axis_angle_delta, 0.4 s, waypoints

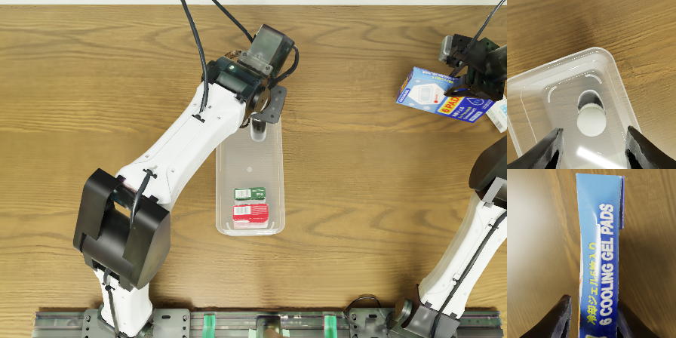R 451 -362 156, 13 40 -91, 96 -28 1, 28. L 413 17 159, 40 -13 -91, -32 -95 0, 40. Camera 30 35 893, 32 -1 -95, 0 -100 1

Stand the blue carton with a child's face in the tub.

right position: 0.5 14.0 6.0; rotation: -0.12 0.23 -0.97 23.5; gripper: 2.5
left position: -8.9 11.4 2.9; rotation: -0.20 -0.91 0.35 20.5; gripper: 4.0
